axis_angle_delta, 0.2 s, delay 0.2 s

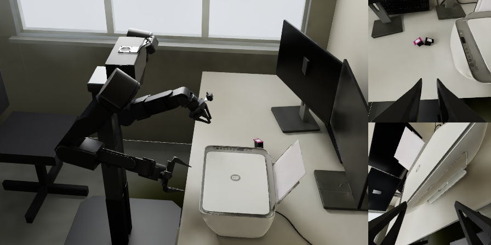R 363 -234 138, 95 5 -31, -22 -62 -76, 99. L 442 115 199, 70 -2 -71, -7 -100 -4, 30. Base. Camera 472 -1539 1310, -7 82 -56, 100 9 0

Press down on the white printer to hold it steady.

right position: 0.5 0.4 0.7; rotation: 0.95 -0.19 -0.24 9.6
left position: 1.6 -3.1 -0.3; rotation: 0.04 0.75 -0.66 2.5; gripper: 1.8
base: 0.0 0.0 0.0
